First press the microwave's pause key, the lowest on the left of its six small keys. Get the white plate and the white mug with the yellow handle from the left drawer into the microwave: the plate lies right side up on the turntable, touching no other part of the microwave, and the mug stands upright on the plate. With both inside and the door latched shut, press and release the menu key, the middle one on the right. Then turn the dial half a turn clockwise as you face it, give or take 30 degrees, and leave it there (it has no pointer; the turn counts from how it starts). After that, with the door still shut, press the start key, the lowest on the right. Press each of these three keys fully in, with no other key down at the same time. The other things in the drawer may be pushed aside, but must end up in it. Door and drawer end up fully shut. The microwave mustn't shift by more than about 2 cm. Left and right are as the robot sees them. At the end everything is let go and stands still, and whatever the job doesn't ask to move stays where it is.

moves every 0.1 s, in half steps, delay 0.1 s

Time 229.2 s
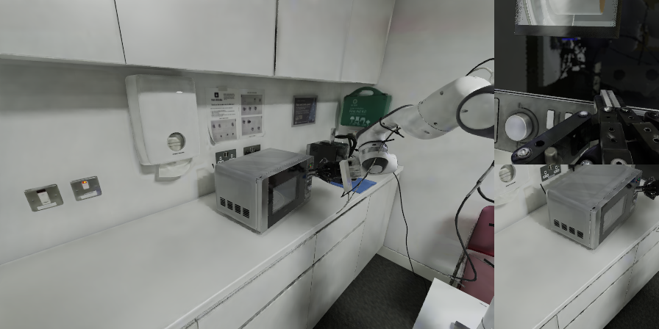C518 R570588480414527543476404511000e634506354

R552544508495494495500
R537530505497494494500
R531524503497494494500
R528518500497496494500
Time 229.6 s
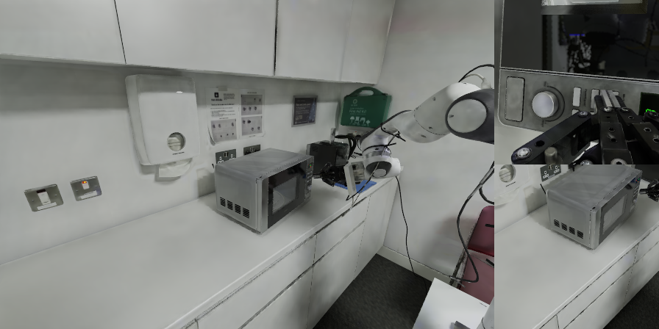C518 R576594483414528542475404512000e634508358

R528514498497496494500
R528512496497496494500
R527510494497496496500
R527510494497494496500
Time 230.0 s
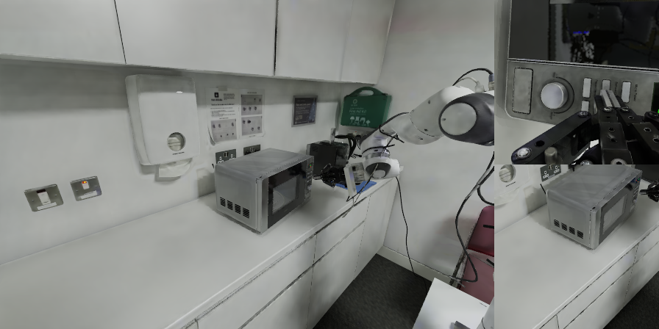C518 R578596486414529542474404513000e633510361

R527510494497494496500
R527510494497496494500
R525506490497496494500
R520502485497496496500
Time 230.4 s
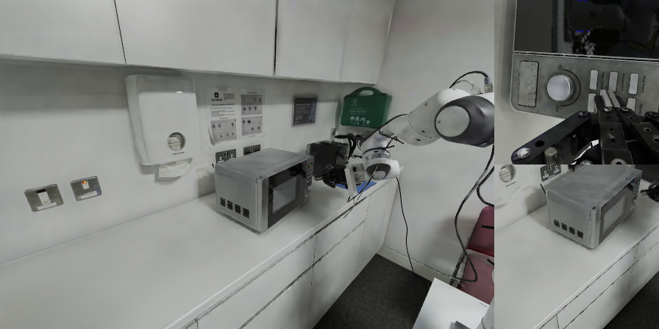C518 R580599488414529542474404513000e633511363

R517498481499496496500
R517496479
R517496479
R517496479
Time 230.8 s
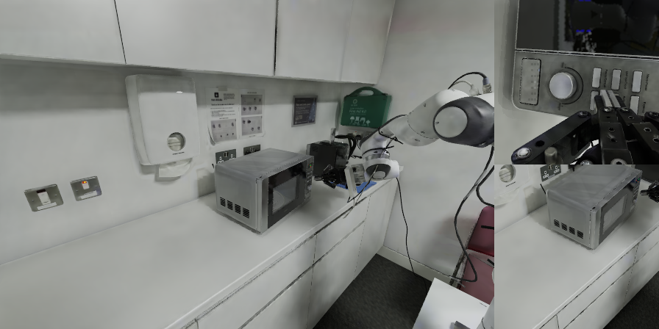C518 R580599488414529541473404512000e633512364

R515494481
R511492482
R506492483
R502492484
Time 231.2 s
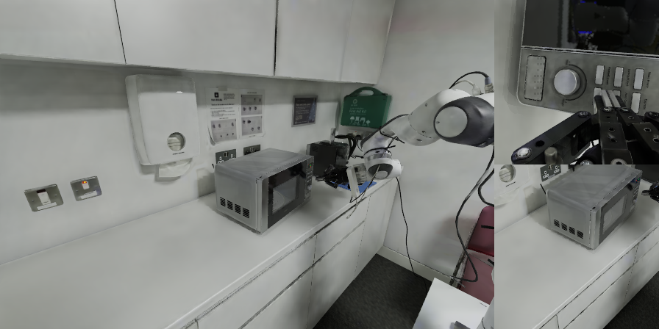C518 R582599487414531540471405511000e634511364

R498496486
R499498492
R497500496
hold
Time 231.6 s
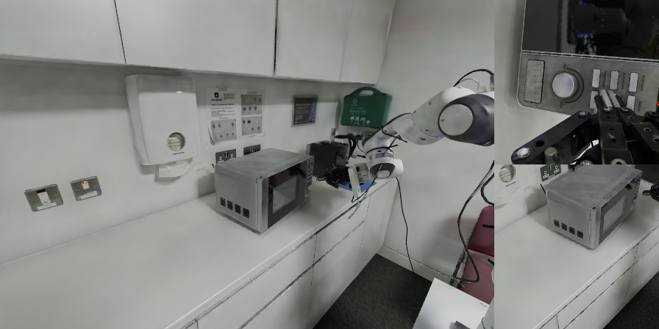C518 R582598485414531540472405512000e635510362

R496502503
R496502503
R496502503
R497502505
R499502504
R499502504
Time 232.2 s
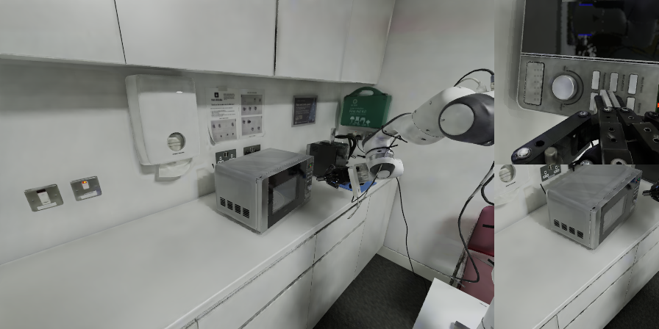C518 R582598485413531540472405513000e635510362

R501502504
R501502504
R492502511
R485502519
R478502526
R475502532
R481506533
R488508530
